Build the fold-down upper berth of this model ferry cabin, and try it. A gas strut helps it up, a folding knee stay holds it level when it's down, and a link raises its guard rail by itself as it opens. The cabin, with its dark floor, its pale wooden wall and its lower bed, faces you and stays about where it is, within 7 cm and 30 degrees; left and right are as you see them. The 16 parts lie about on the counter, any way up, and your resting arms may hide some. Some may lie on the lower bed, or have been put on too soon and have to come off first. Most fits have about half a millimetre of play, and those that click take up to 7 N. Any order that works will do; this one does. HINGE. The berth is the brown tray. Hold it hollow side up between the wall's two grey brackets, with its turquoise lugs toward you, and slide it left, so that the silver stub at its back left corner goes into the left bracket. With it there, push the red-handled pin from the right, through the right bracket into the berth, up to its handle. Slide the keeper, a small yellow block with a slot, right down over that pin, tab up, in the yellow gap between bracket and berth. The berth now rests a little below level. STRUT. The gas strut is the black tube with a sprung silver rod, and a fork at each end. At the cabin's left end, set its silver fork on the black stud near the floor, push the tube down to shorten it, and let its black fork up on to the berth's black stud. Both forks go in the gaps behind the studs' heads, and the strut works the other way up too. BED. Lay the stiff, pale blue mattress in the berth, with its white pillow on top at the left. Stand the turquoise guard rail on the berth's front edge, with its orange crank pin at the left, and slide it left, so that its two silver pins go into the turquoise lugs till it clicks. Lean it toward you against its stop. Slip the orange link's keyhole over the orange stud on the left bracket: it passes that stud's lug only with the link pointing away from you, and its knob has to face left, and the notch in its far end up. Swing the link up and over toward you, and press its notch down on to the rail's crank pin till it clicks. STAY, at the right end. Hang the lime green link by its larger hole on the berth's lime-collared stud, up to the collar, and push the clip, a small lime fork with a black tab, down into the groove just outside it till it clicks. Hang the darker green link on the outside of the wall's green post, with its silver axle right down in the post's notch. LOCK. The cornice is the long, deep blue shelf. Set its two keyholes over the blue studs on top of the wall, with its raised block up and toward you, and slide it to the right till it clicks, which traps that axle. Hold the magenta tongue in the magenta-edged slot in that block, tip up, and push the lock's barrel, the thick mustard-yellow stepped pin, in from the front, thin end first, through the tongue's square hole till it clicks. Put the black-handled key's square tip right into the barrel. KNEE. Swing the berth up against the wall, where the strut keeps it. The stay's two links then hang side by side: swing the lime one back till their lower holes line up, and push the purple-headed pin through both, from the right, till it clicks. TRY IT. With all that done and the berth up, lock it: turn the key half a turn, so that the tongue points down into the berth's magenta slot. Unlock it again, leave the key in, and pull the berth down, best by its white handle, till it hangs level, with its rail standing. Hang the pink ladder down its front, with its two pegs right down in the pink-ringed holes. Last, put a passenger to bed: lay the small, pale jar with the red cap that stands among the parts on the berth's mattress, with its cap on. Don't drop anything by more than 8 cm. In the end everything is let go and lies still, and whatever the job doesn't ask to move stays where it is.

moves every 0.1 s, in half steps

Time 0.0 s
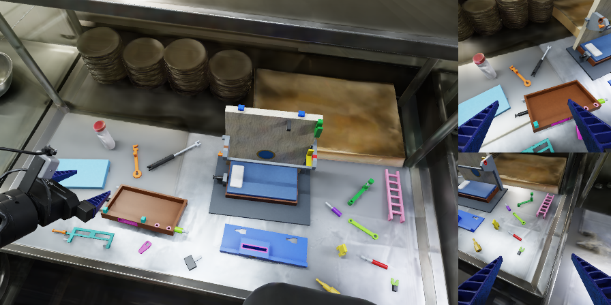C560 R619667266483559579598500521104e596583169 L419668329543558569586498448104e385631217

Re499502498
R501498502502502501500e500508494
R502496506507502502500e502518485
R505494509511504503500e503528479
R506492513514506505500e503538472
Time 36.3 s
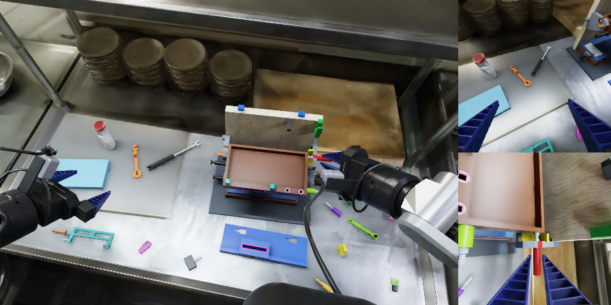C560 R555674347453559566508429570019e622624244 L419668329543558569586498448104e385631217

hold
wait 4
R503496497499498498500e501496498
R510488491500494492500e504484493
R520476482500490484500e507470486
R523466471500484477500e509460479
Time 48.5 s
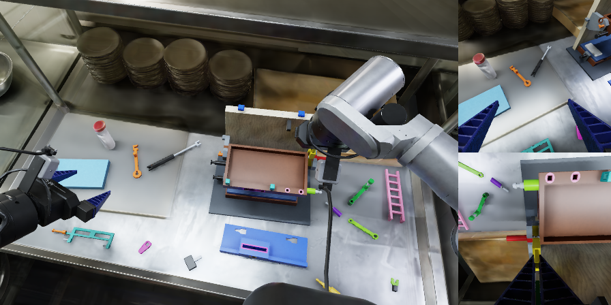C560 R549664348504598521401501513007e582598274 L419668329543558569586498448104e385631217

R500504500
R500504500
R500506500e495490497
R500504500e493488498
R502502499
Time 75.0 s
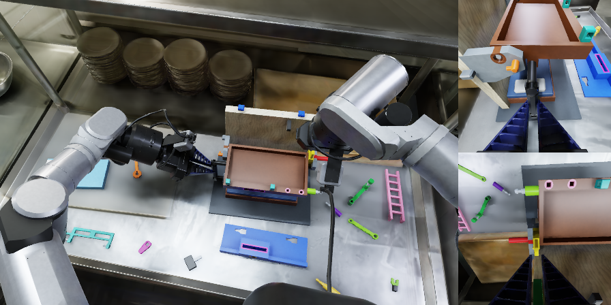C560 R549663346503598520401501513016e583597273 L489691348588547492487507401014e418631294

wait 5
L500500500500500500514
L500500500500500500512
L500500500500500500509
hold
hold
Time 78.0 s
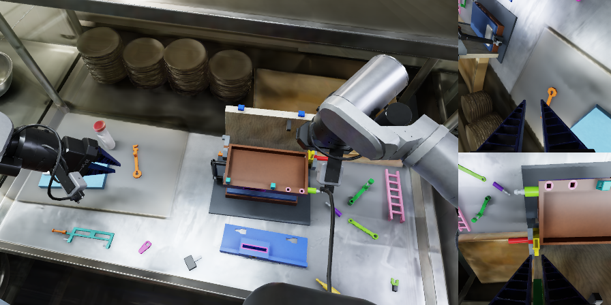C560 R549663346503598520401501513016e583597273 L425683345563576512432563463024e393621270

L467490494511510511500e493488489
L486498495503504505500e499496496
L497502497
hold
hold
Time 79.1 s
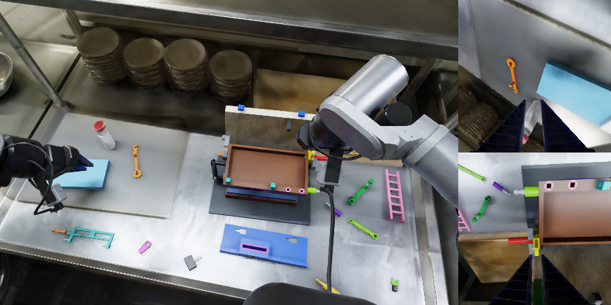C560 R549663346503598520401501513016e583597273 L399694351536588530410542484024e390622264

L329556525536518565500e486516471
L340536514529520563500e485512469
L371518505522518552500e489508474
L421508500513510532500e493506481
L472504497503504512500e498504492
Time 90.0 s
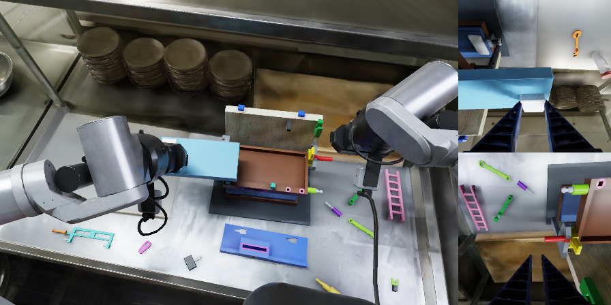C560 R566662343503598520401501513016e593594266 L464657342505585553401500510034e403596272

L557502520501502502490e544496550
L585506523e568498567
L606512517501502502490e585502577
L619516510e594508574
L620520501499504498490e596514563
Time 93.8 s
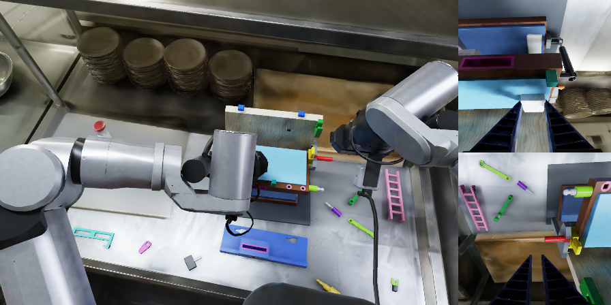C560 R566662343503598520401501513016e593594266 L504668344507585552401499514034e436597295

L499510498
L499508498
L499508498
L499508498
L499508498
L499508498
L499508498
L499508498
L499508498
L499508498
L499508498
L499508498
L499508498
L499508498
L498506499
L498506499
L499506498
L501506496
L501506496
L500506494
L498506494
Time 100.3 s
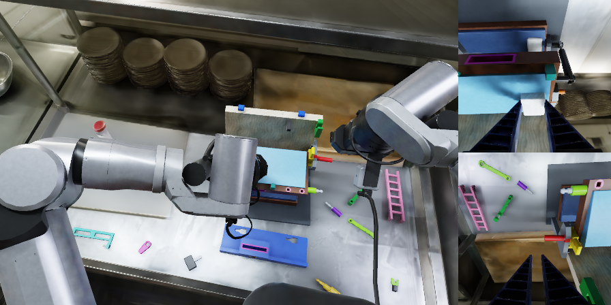C560 R566662343503598520401501513016e593594266 L504670343507585552401499513034e436597295

L499512504
L499512504
L499512504
L499512504
L499512504
L499512504
L499512504
L499512504
L499512504
L499512504
L499512504
L499510504
L499508504
L499506504
L497506505
L500506506
L501506504
L501506504
L501506502
L500506500
L498506501
L497506503
L497504505
L497504505
L500506506
L499506504
L499506502
L499506502
L499506502
L499506502
L499506502
L499506502
L499506502
L499506502
L499506502
L499506502
L499506502
L499506502
L499506502
L499506502
L499504502
L499502504
L500498506
L500496506
L500496506
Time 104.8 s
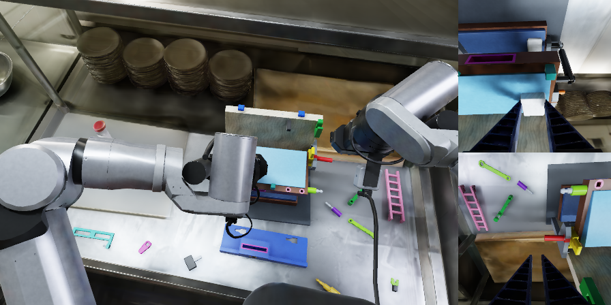C560 R566662343503598520401501513016e593594266 L504670343507586551401499514034e436597295

L502496506
L502496506
L500498506
L499498504
L501498504
L500496506
L500496506
L501498504
L499498504
L499498504
L500496506
L500496506
L501498504498500501490
L501498504492500502490
L501498504490500501490
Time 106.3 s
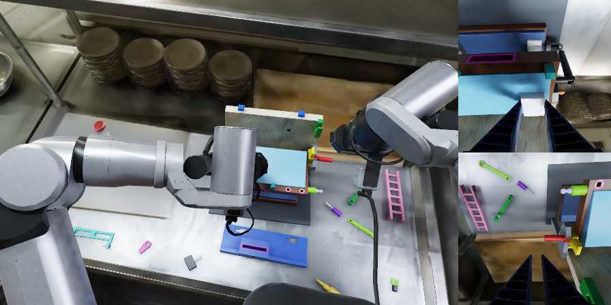C560 R566662343503598520401501513016e593594266 L504670343506587549401499514034e436597295

L501498504490500501490
L501498504
L501500504
L501500504
L501500504
L501498504
L501498504
L501498504
L501498504
L501498504
L501498504
L501498504
L501498504
L501498504
L500500506
L500500506
L502500506
L502500506
L500498506
L500498506
L502498506
L502498506
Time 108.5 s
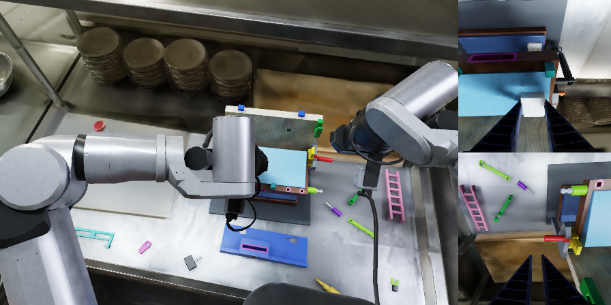C560 R566662343503598520401501513016e593594266 L504670343505590544401499513034e437597295

L502498506
L500498506
L500498506
L502498506
L502498506
L500498506
L500498506
L502498508
L502498508
L502498508
L502498508
L500498508
L500498508
L502498508
L502498508
L500498508
L500498508
L502498508
L502498508
L500498508
L500498508
L502498508
L502498508
L501498510
L501498510
L501498510
L501498510
L503498510
L501498510
L501498510
L501498510
L501498510
L501498510
L501498510
L501498510
L501498510
L501498510
L500502508
L500504508
L500506508
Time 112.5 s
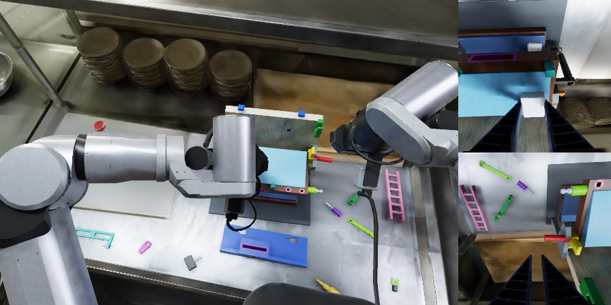C560 R566662343503598520401501513016e593594266 L504670343505590544401499513034e437597295

L500508508
L500510508
L500514508
L500512508
L500512508
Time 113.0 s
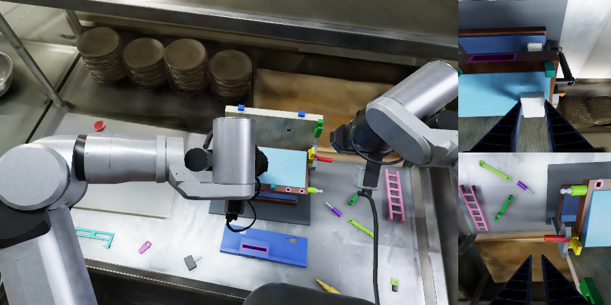C560 R566662343503598520401501513016e593594266 L504670343505589544401499513034e437597295

L500512508
L500512508
L500512508
L500512508
L500512508
L500512508
L501512510
L500512508
L500512508
L500512508
L500512508
L501510510
L501508510
L499506511
L499504511
L501504510
L503504510
L502504508
L502504506
L501504504
L499504504
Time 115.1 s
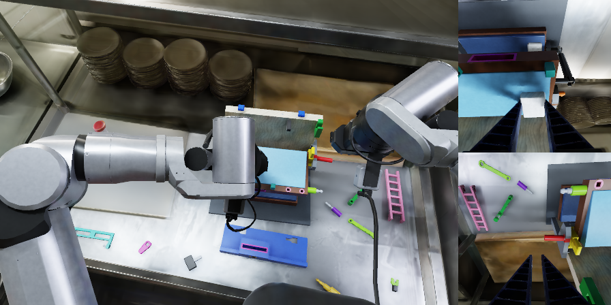C560 R566662343503598520401501513016e593594266 L504670343505590544401499514034e437597295

L498504507
L496504509
L498504509
L499504511
L500504508
L500506506501500502490
L500506506
L500506506
L500506506
L500506506
L500506506
L500506506
L500506506
L500506506
L500506506
L500506506
L500506506
L500506506
L500506506
L500502508
L500500508
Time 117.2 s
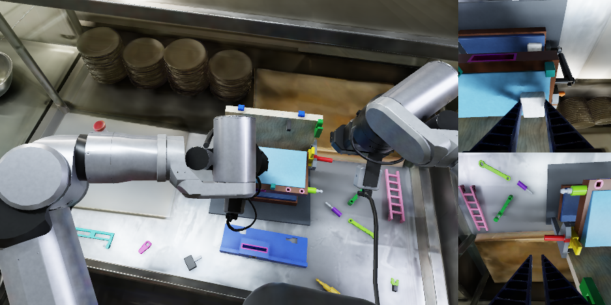C560 R566662343503598520401501513016e593594266 L504670343505590544401499513034e437597295

L500498508
L501494510
L501494510
L501496510
L501496510
L500496508
L500496508
L501496510
L501496510
L503496510
L502496508
L500496508
L501496510
L501496510
L501496510
L502496508498500501490
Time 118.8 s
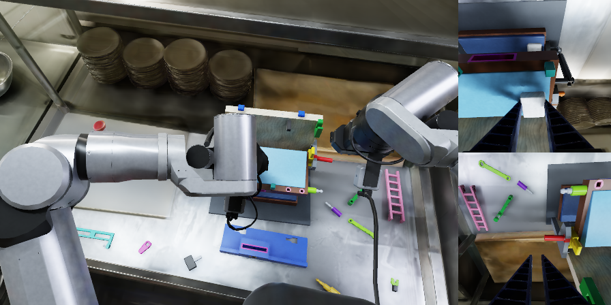C560 R566662343503598520401501513016e593594266 L504670343504590542401499513034e438597296

L502494506492500500490
L502494506488500501490
L501494504488500503490
L501496504494498502490
L501496504
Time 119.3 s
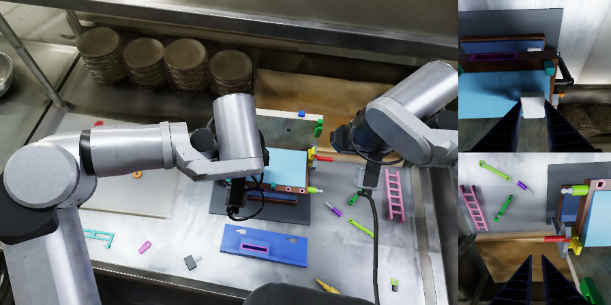C560 R566662343503598520401501513016e593594266 L504670343503594535401498513034e440597296

L501496504
L501496504
L501496504
L501496504
L501496504
L501496504
L501496504
L501496504
L501496504
L501496504
L501496504
L501500504
L501502504
L501504504
L501506504
L501508504
L501508504
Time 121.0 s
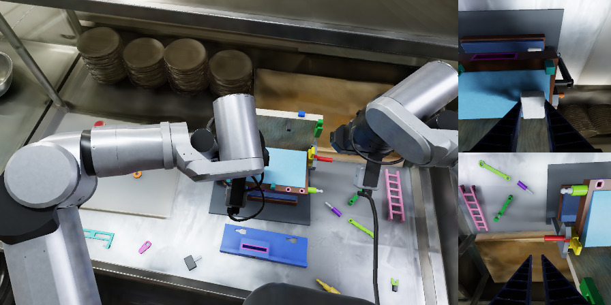C560 R566662343503598520401501513016e593594266 L504670343503594534401498512034e440597296

L501510504e503492497
L501512504e503492497
L499510504
L499510504
L501510504
L501510504
L499510504
L499510504
L501510504
L501510504
L499510504
L499510504
L501510504
L501510504
L499510504
L499508504
L500506506
L500504506
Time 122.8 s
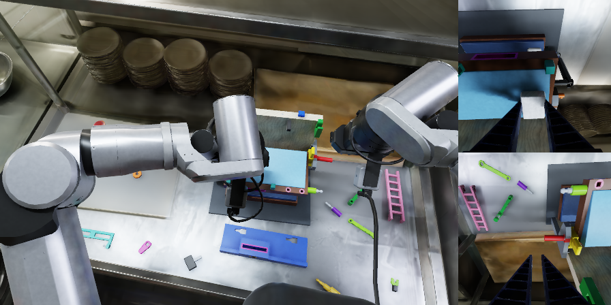C560 R566662343503598520401501513016e593594266 L504670343503594535401498512034e440596296

L500502506498502501490
L502502506
L503504505
L502504501
L502504499
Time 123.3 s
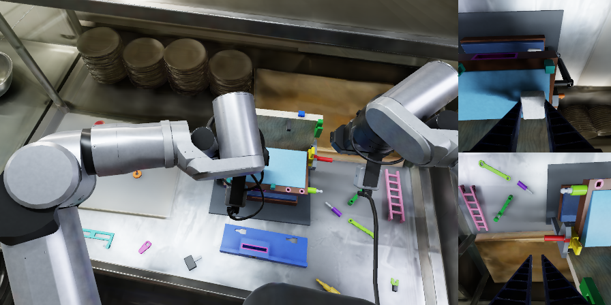C560 R566662343503598520401501513016e593594266 L504670343503594533401498513034e441596296

L500504500
L498504501
L496502501
L495502503
L497502505
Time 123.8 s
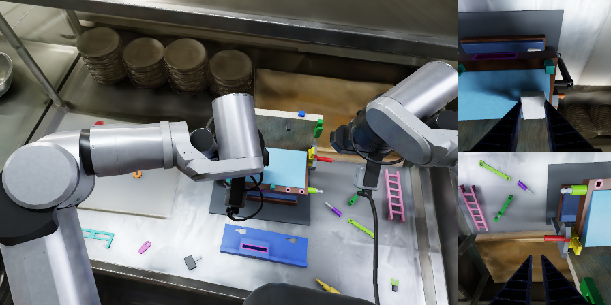C560 R566662343503598520401501513016e593594266 L504670343503594534401499513034e440596296

L500502506
L499504504
L501506502
L501504502
L499504502
L499504502
L499504502
L499504502
L499504502
L499504502
L499504502
L499504502
L499504502
L499504502
L499504502
L499504502
L499502504
L501498504
L501496504
L502494506502500499490
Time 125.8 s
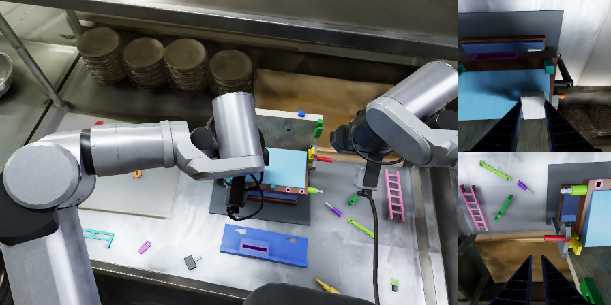C560 R566662343503598520401501513016e593594266 L504670343503594533401498513034e441596296

L502494506
L501494504
L501496504
L501496504
L502494506
L502494506
L501496504
L501496504
L501496504
L502494506
L502496506
L501496504
L501496504
L501496504498500501490
L501496502492500502490
L501496502490500503490
L500498500488500503490
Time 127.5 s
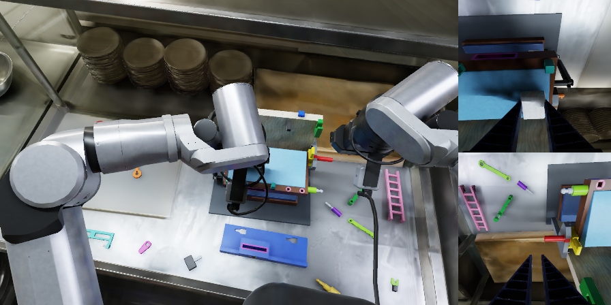C560 R566662343503598520401501513016e593594266 L504670344501596528401498513034e442596296

L500498500494500502490
hold
hold
hold
L501500498
hold
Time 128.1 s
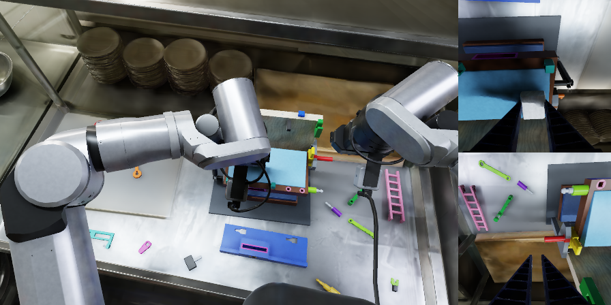C560 R566662343503598520401501513016e593594266 L504670344501596527401497513034e443597296

hold
hold
hold
hold
L499502498
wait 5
L499504498
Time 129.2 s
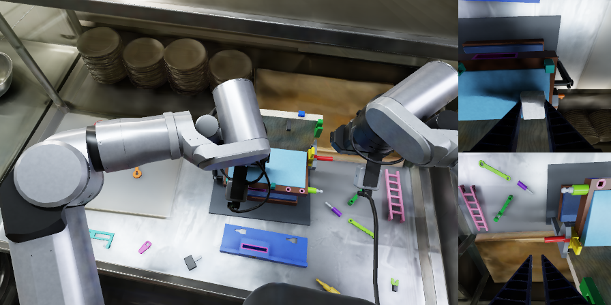C560 R566662343503598520401501513016e593594266 L504670343501596527401497513034e443597296

L499506498
L499508498
L499512498
L499514498
L499514498
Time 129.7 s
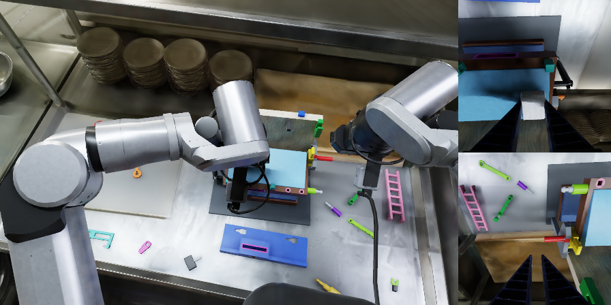C560 R566662343503598520401501513016e593594266 L504670343501596527401497513034e443597296

L499514498
L500512500
L500512500e506496498
L500512500
L500512500
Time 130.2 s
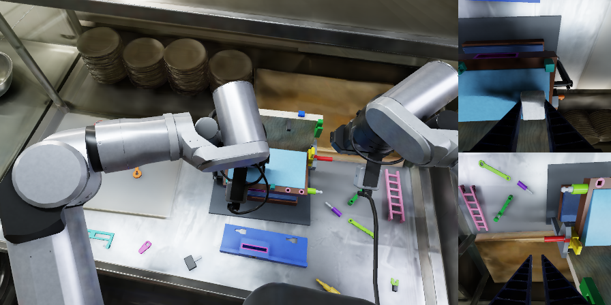C560 R566662343503598520401501513016e593594266 L504670343501596528401497513034e443596296

L500512500
L500512500
L500512500
L500512500
L500512500
L500512500
L500512500
L500512500
L500510500
L498508501496500501490
L499506502
L499506502
L501506502
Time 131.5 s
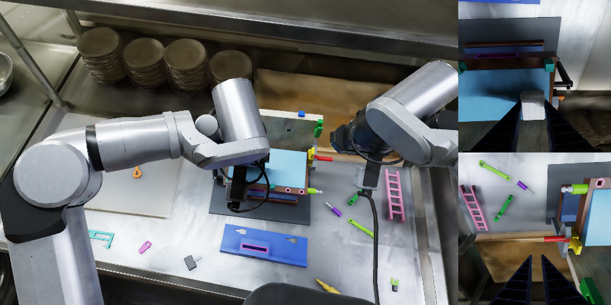C560 R566662343503598520401501513016e593594266 L504670343501597526401498513034e443596296

L504506499
L503506497
L503506495
L498506494
L497506495
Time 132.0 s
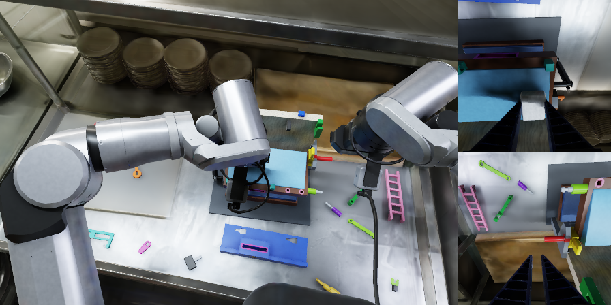C560 R566662343503598520401501513016e593594266 L504670343501596526401498513034e443596296

L495506497
L494506500
L497506503
L499506504
L498506501
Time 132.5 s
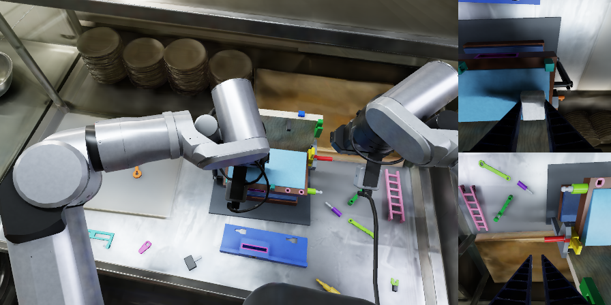C560 R566662343503598520401501513016e593594266 L504670343501597526401498513034e443596296

L499508496
L499508498
L499506498
L499506498
L499506498
L499506498
L499506498
L499506498
L499506498
L499506498
L499506498
L499506498
L499506498
L499506498
L500504500
L500502500
L500498500
L501496502
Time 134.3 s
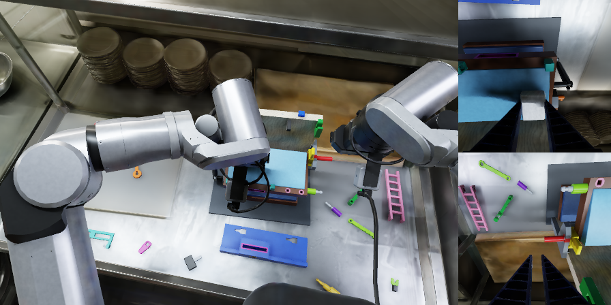C560 R566662343503598520401501513016e593594266 L504670343501597526401498513034e443596296

hold
hold
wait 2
L500498500496500501490
L500500500488500501490
L500500500484498502490
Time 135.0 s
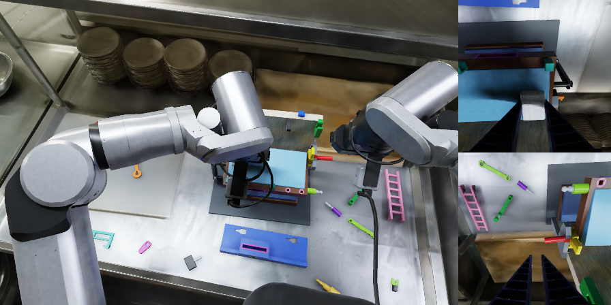C560 R566662343503598520401501513016e593594266 L504670343500597522401497513034e445596296

L500502500484498502490
L499502498490498501490
L499504498
L499504498
L499504498
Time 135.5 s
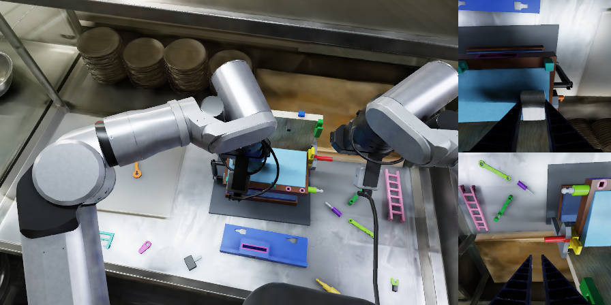C560 R566662343503598520401501513016e593594266 L504670343499599516401497512034e448597297

L499504498
L499504498
L499504498
L499504498
L499504498
L499504498
L499504498
L499504498
L499504498
L499506496
L499508496
L499506496
L499506496
L499506496
L499506496
L499506496
L499506496
L499506496
L499506496
L499506496
L499506496
L499506496
L499506496
L499506496
L499506496
L498508494
L498508494
L498508494
L498506494
L498506494
L499506496
L499506496
L499506496
L499506496
L499506496
L499506496
L499506496
L499506496
L499506496
L498510494
L497512495
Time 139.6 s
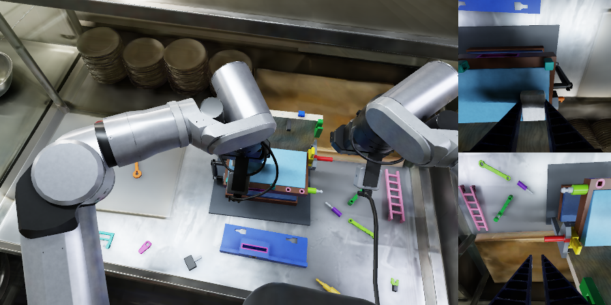C560 R566662343503598520401501513016e593594266 L504670343500599516401498512034e447597297

L497514495
L497516497
L497518497e506494498
L497520495e506494498
L497520497
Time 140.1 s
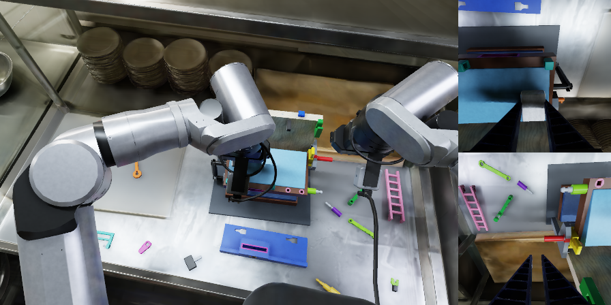C560 R566662343503598520401501513016e593594266 L504670343500599516401498512034e447596296

L497520497
L497518497
L497518497
L497518497
L497518497
L497518497
L497518497
L497518497
L497518497
L497518497
L497518497
L497518497
L497516497
L498514499
L496512499
L496508499
L498510499
L498510499
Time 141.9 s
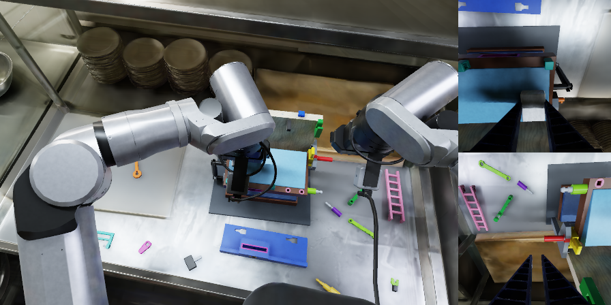C560 R566662343503598520401501513016e593594266 L504670343500599516401498512034e447596296

L499510498
L501510498
L501510496
L500510494e508494498
L500510494e508492498
L500510492
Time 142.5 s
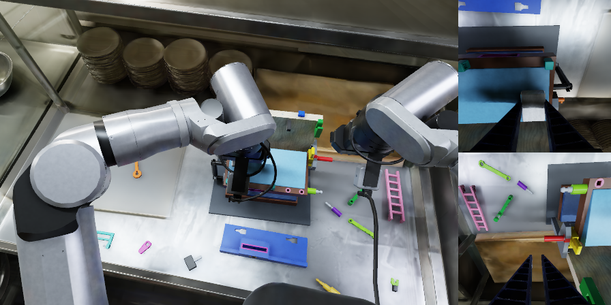C560 R566662343503598520401501513016e593594266 L504670343500599516401498512034e448595296

L498510492
L498510492
L495510491
L495510491
L494510493
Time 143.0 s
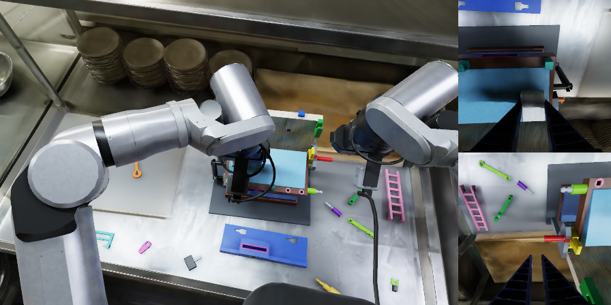C560 R566662343503598520401501513016e593594266 L504670343500599517401498512034e447594296

L494510493
L493510496
L493510496
L493510498
L495510497
L496510499
L496510501
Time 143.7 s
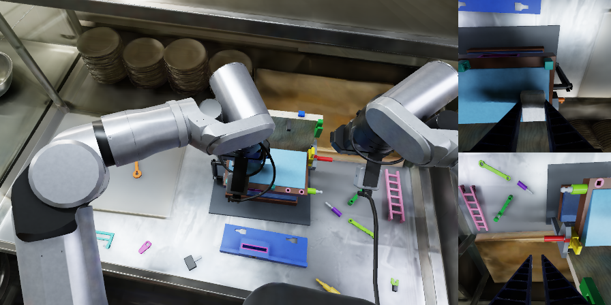C560 R566662343503598520401501513016e593594266 L504670343500599516401498512034e447594296

L496510499
L497510497
L497512495
L497512495
L497512495
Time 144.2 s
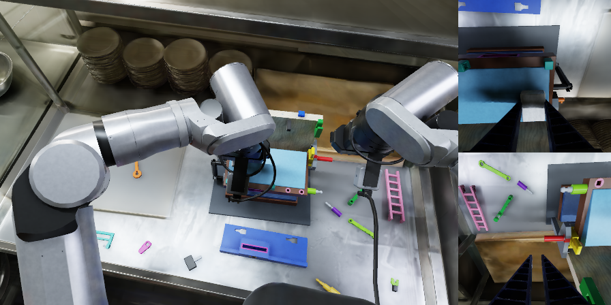C560 R566662343503598520401501513016e593594266 L504670343500599516401498512034e448594296

L497512495
L497512495
L497510495
L497512495
L497512495
L497512495
L497512495
L497512495
L497510495
L497510495
L497512495
L497512495
L497508495
L497506497
L497504497
L499500498
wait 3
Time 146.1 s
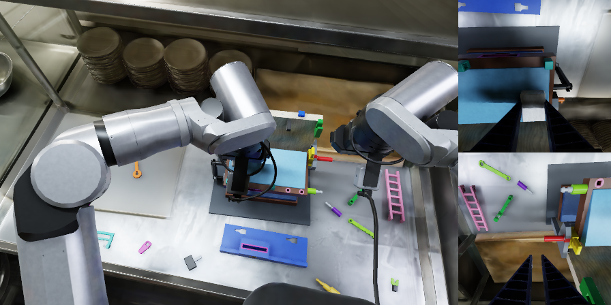C560 R566662343503598520401501513016e593594266 L504670343500599516401498512034e448595296

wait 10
L499502498494500502490
L499500498490500503490
L500500500488500503490
L500502500486498502490
L500502500490498501490
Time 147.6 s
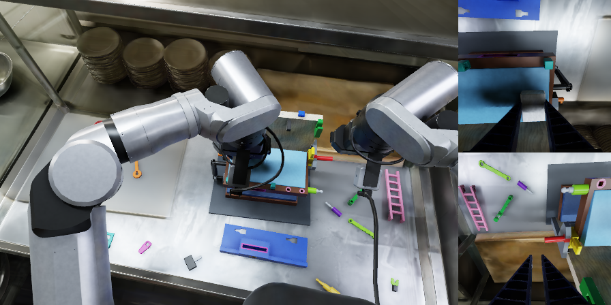C560 R566662343503598520401501513016e593594266 L504670343498600508401497512034e452596297

hold
hold
hold
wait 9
L499500498496500501490
L500498500494500502490
